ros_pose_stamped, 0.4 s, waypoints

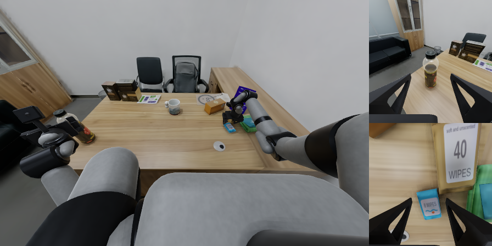R 571 -254 37, 16 0 -99, 6 -100 1, 74. L 349 580 232, 73 65 -21, 67 -74 0, 88. Base. Camera 63 61 552, 69 0 -72, 1 -100 1
right_pose: {position: {x: 0.5707, y: -0.2545, z: 0.0367}, orientation: {x: 0.996, y: 0.028, z: 0.082, w: 0.000}}
right_gripper: {position: 0.0740}
left_pose: {position: {x: 0.3490, y: 0.5802, z: 0.2321}, orientation: {x: -0.726, y: -0.278, z: -0.587, w: 0.226}}
left_gripper: {position: 0.0882}
base: {forward: 0.0000, left: 0.0000, turn_left: 0.000}

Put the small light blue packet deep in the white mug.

right_pose: {position: {x: 0.5647, y: -0.2565, z: 0.0287}, orientation: {x: 0.998, y: 0.029, z: 0.055, w: 0.007}}
right_gripper: {position: 0.0739}
left_pose: {position: {x: 0.3489, y: 0.5803, z: 0.2308}, orientation: {x: -0.725, y: -0.278, z: -0.588, w: 0.227}}
left_gripper: {position: 0.0890}
